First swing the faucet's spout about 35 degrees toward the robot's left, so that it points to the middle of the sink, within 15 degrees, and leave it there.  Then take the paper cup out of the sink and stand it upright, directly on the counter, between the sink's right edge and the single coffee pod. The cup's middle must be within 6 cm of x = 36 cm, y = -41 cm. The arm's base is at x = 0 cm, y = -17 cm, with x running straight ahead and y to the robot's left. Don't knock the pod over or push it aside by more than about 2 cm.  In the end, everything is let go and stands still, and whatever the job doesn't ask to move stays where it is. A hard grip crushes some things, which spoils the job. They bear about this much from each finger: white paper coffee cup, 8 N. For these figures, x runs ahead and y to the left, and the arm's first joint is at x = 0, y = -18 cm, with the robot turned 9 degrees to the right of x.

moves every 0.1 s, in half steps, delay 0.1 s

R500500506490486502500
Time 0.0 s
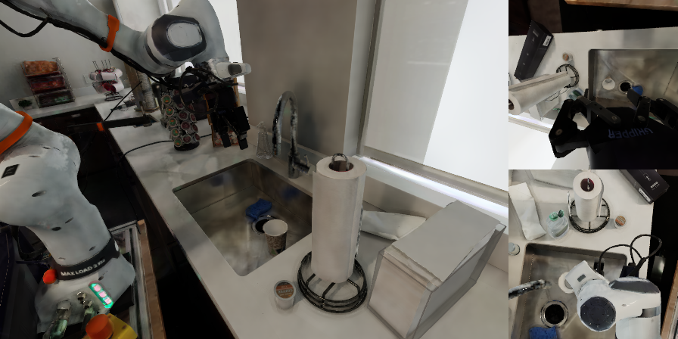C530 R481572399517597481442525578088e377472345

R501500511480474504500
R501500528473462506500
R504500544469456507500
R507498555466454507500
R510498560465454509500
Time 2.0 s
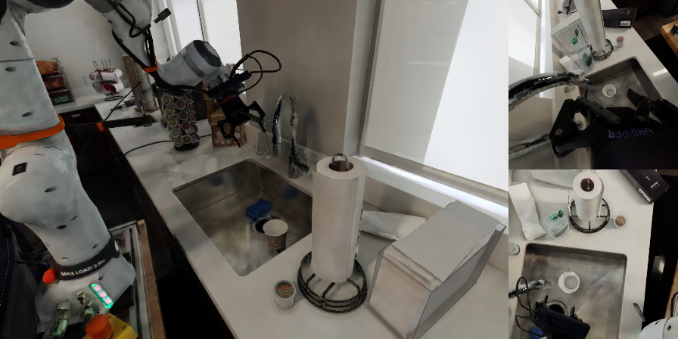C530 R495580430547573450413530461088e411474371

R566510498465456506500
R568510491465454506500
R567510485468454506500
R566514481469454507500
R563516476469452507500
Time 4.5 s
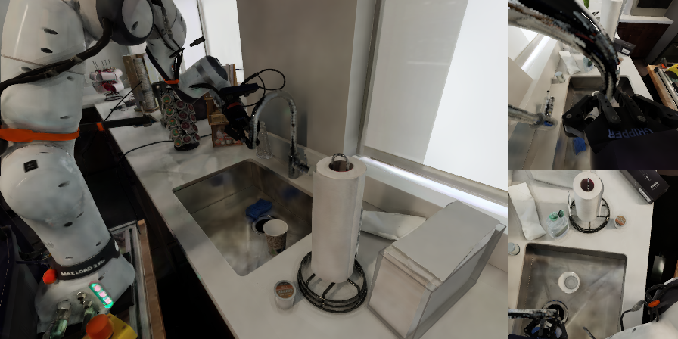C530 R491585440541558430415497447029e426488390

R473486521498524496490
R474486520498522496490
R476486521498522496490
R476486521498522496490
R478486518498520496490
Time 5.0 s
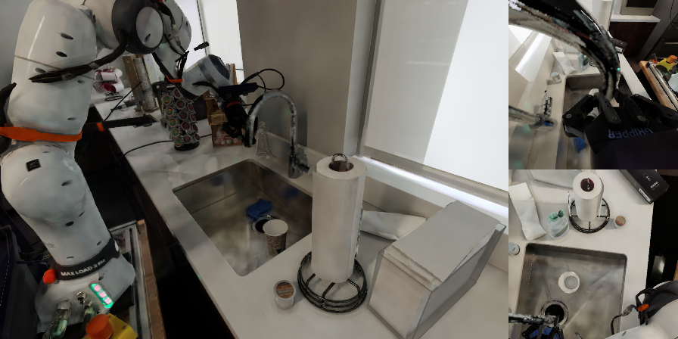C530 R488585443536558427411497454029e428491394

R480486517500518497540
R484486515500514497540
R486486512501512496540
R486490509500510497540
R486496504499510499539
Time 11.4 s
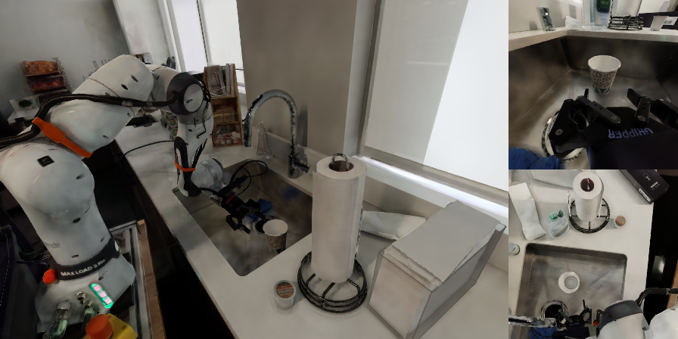C530 R491664426572537441437500423088e437530416

R498496496
R497496497
R497496500
R497496500
R499494501
R500494500
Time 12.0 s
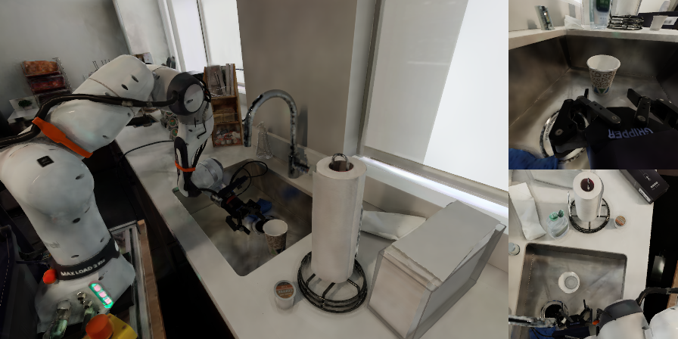C530 R491665425571538441437499423088e438530416

R500494500
R500494500
R500496500
hold
hold
hold
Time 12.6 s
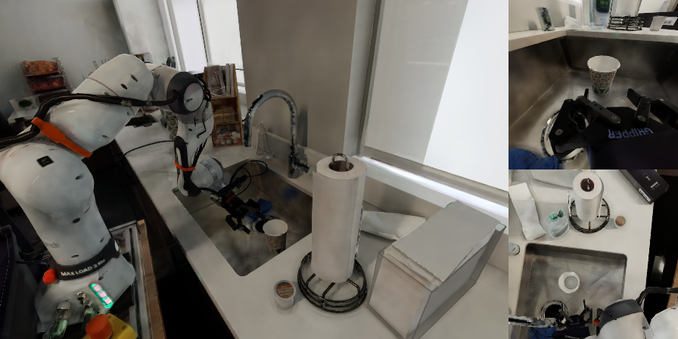C530 R491664425571538441437499423088e439530415

hold
R522514485
R544530470
R560542460
R556544462
R551542462
R544534470
R540528477
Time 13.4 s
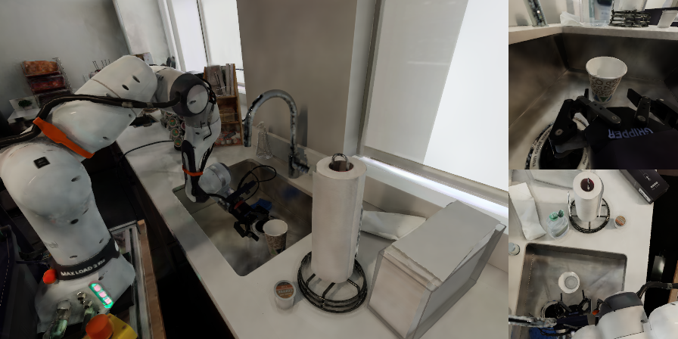C530 R500668417571538441436499423088e442531413

R537526483
R532524486
R528522490
R525522490
R524522492
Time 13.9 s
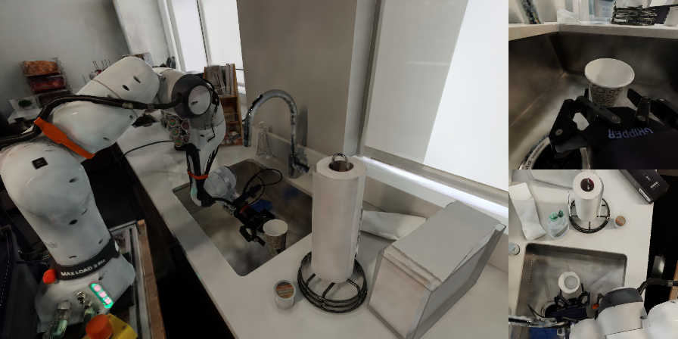C530 R504669414571538441436499423088e444532411

R524522492
R524522492
R521522495
R517520499
R514520502
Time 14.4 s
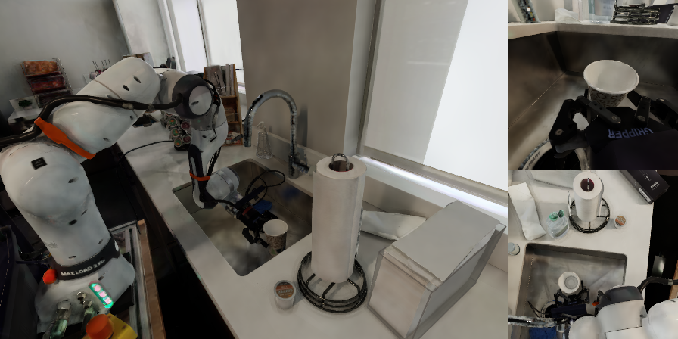C530 R507669412571538441436499423088e445532411

R512518505
R512518505
R510516504
R509514505
R506508505
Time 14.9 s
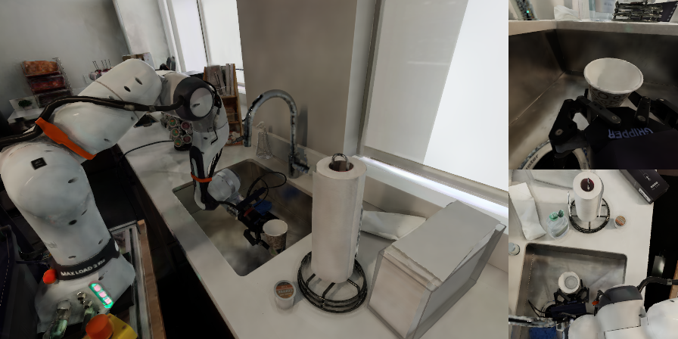C530 R508671412571538441436499423088e445534411

R502502507
R499498504
R497494503
R499494499
R498494496
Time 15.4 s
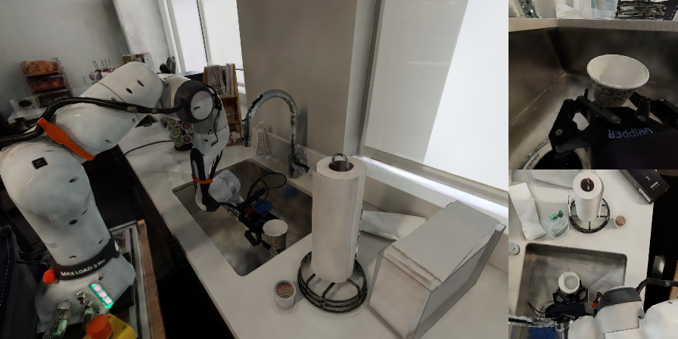C530 R508672413572538441437500422088e445535412

R498496496
R498496496
R497496497
R497496497
R497496497
R497496497
R497496497
R497496497
R497496497
R497496497
R497496497
R497496497
R497496497
R497496497
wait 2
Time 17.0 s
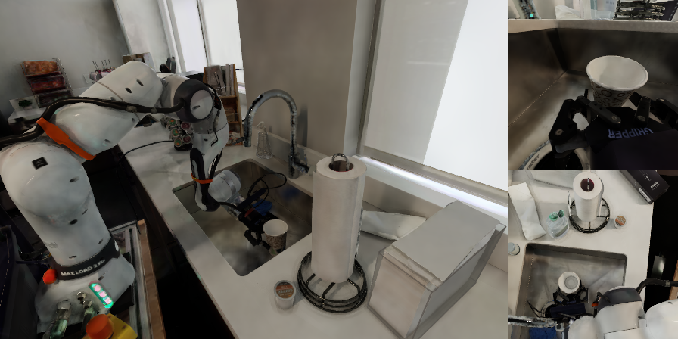C530 R508672413571538441437499423088e445535412

hold
hold
hold
R497496503500500500492
R495490506500500500492
R495478506500500500494
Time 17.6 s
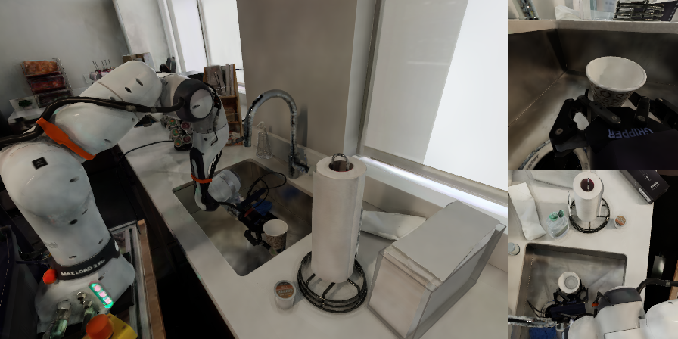C530 R508671412571538441436499423079e445534411

R496466504
R497452503
R499440499
R498428493
R496420486
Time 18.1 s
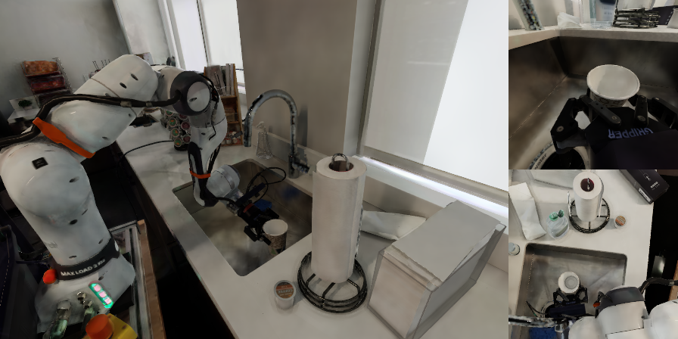C530 R508664413571538441436501423080e444527410

R496392472
R495368458
R494348444
R494336435
R492334428
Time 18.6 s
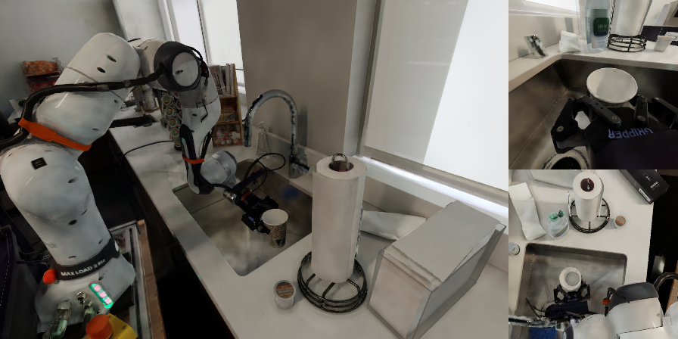C530 R508647408572537441436501423080e440512404

R489338425
R488350424
R487362428500498506500
R489406452502496507500
R493446475503496506500
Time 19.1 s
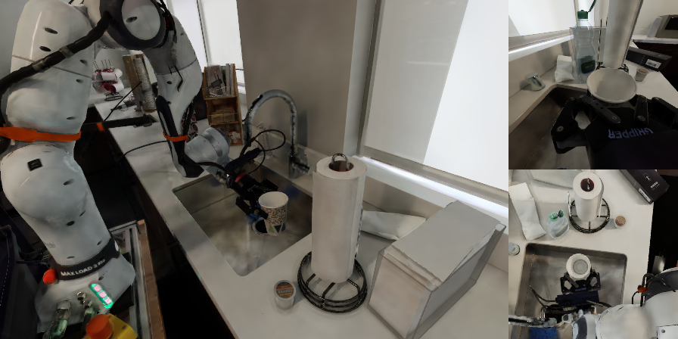C530 R507618393571535440435501424080e431490389

R498478493503496506500
R503496503500496506500
R506504508500496506500
R509504511500496506500
R512502511
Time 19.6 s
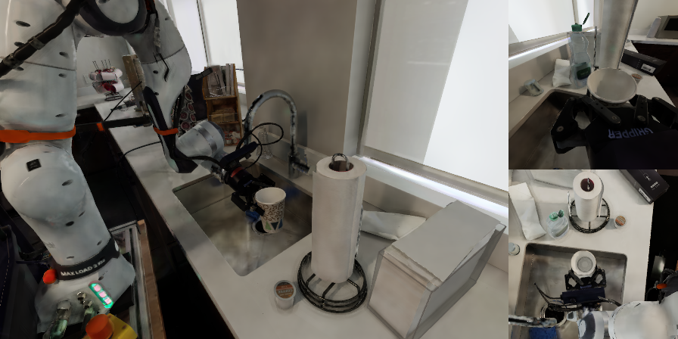C530 R505615391571537440436500423080e427485384

R512498508
R512496508
R510496507
R507498507
R504500504
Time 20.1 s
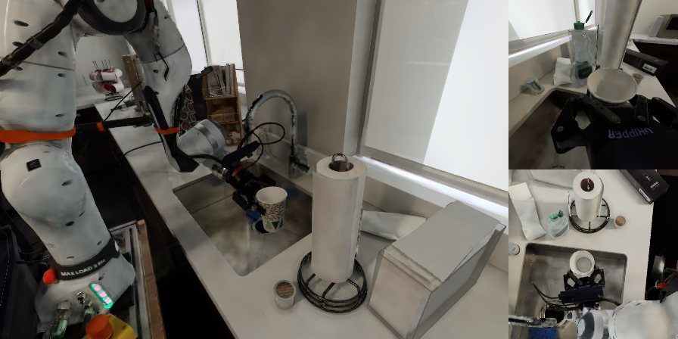C530 R506615392571538441436499423080e427484383

hold
hold
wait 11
R500502479
R499500459
R498500431
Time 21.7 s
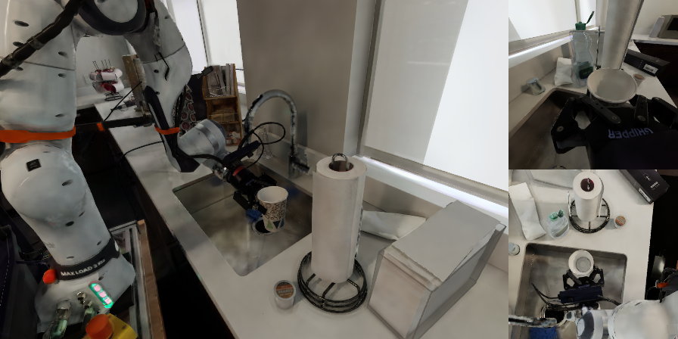C530 R507615391572538441437499422080e427484383

R493498410
R490492407
R487488404
R484486405
R484486410
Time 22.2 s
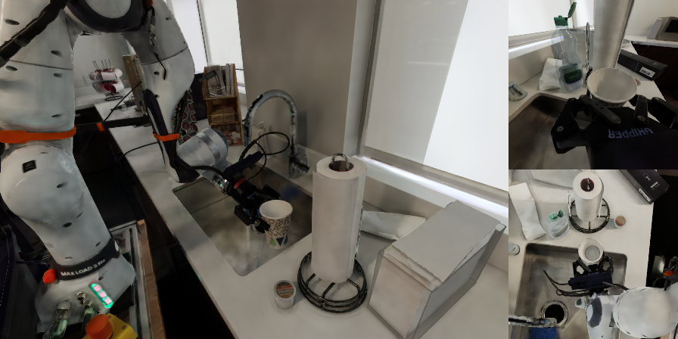C530 R508617377571537440437497423080e429483379

R483494409
R484500407
R486502414
R487504428
R487504445
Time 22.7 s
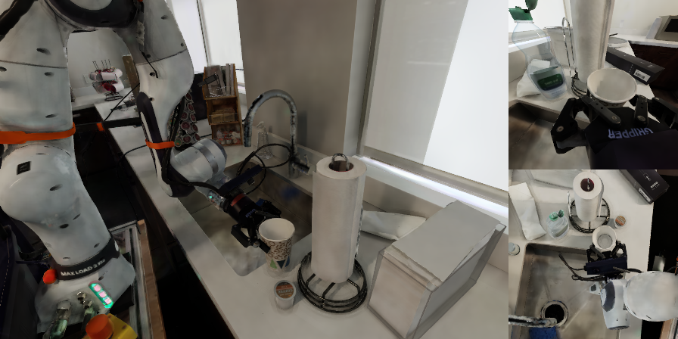C530 R507620358571538441437497423080e430482374

R490514469
R491526486
R493536496
R496544499
R499538501503502497508
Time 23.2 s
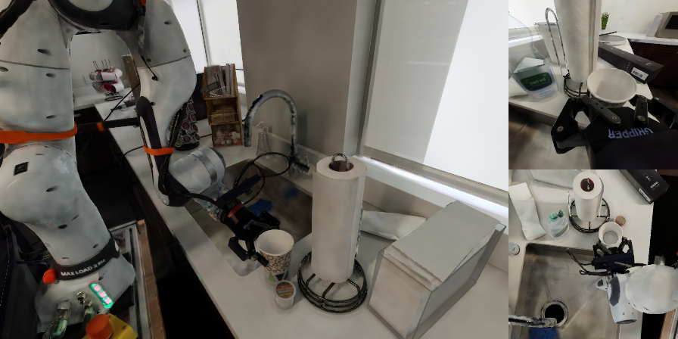C530 R505623354571538441437498422080e432483373

R503530506501502496508
R498518514501500496506
R490508523
R468492541
R449478556
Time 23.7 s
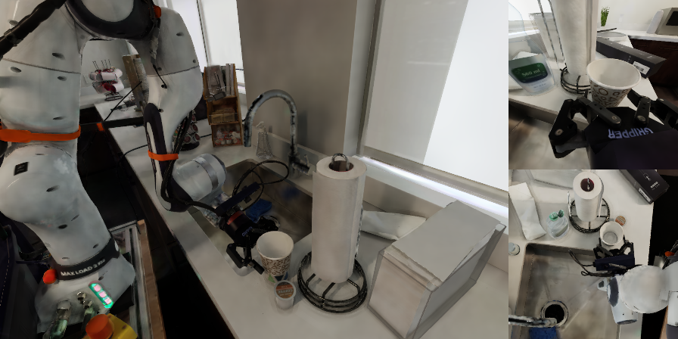C530 R503629355571540442437498422088e435486377

R443470554
R435442551498502493500
R433416547498502493500
R442394534498502493500
R450382525497502494500
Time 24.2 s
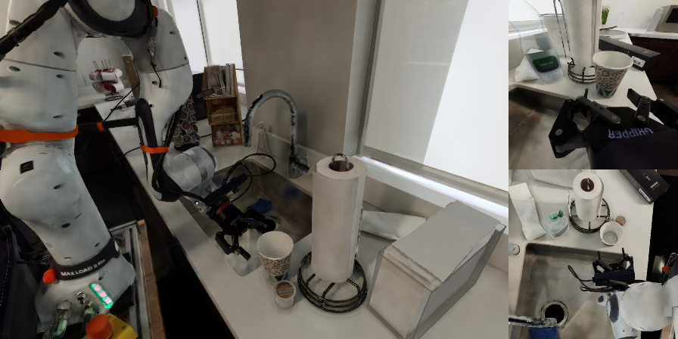C530 R493625367571541442437500423088e429483378

R466400507497500494500
R477426495496502496500
R484450488496502496500
R484466488494502497500
R487474491494502497500
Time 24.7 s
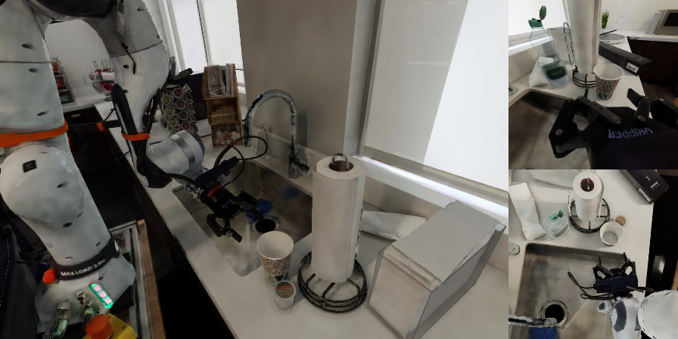C530 R491616369571540443437501422088e419477373

R488476492494502497500
R491478495
R493482499
R496488499
R499494499
